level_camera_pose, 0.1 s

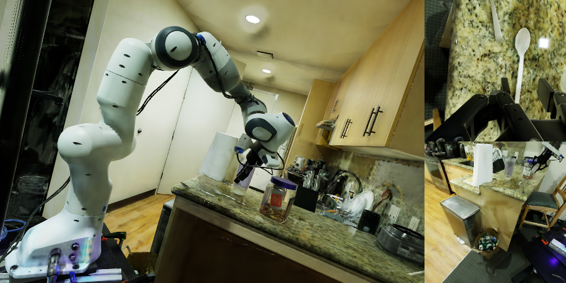R 181 204 983, -23 85 47, 25 -41 88, 38. Camera 330, 3 8 100, 96 -29 0
R545551496477585547525459588038

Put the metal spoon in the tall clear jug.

R534558503451585518511485598038
